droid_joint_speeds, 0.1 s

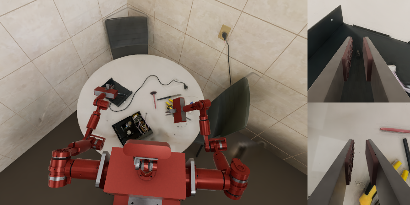R joints 144 -89 -103 -73 42 102 -76, 471 -102 90, 20 54 -82, 94 13 31, 14. L joints -116 -93 99 -71 2 39 -4, 716 361 31, 84 -11 -53, -13 -99 0, 13. Camera -119 -17 1225, 51 2 -86, 7 -100 3

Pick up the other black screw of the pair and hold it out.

[0.00, 0.00, 0.00, 0.00, 0.00, 0.00, 0.00, 0.84, -0.06, 0.02, 0.03, -0.37, -0.02, 0.44, -0.01, 0.88]
